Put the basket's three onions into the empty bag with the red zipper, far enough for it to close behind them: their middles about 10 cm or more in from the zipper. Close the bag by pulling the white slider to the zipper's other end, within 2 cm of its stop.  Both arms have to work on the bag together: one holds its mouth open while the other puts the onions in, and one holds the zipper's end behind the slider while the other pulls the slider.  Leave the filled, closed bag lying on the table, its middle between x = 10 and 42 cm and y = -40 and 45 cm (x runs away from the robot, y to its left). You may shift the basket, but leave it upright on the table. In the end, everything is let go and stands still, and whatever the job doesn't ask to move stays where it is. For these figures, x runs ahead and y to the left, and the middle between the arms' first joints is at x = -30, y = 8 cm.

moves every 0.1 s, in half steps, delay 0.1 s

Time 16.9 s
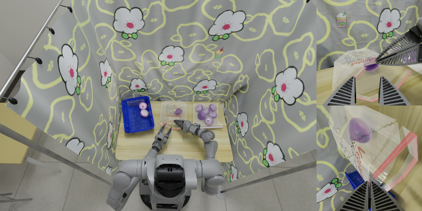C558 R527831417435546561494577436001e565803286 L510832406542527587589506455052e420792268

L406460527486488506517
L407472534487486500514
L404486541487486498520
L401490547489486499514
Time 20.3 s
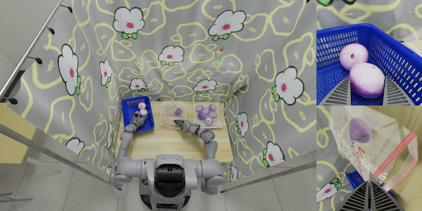C558 R527831417435546561494577436001e565803286 L456848446524558578596499471068e414795298

L498498504502500501491
hold
hold
hold
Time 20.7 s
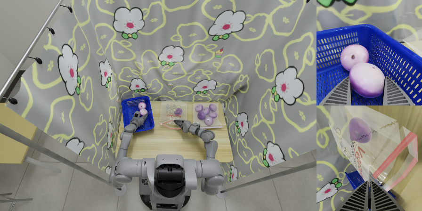C558 R527831417435546561494577436001e565803286 L456848446524557578596499471068e414795298

hold
L503476486503500499490
L505450471505500498490
L510424453508500497490
L513412442511500496490
L523414436512500495490
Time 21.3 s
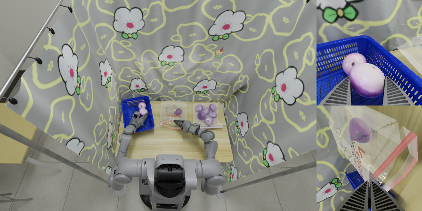C558 R527831417435546561494577436001e565803286 L457836440525552581596500471068e414794291

L528424434512500495490
L547442432510504498490
L565454432512508499490
L585474433511512501490
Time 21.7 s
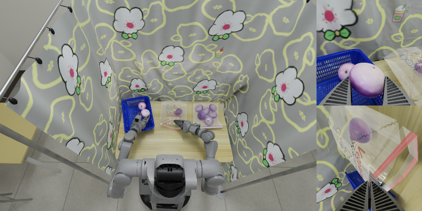C558 R527831417435546561494577436001e565803286 L465821428528545585595500469068e415792277

L599492431511512501490
L603500433513512502490
L603502433513512502490
L598512442510512503490
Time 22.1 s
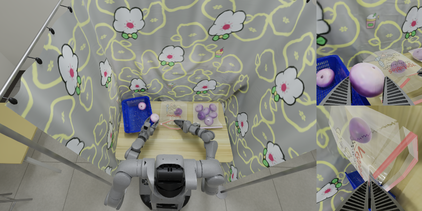C558 R527831417435546561494577436001e565803286 L486819414536537586591504460068e416789267

L593524448510512503490
L588548463513506495490
L585566473514500489490
L574582490513498487490
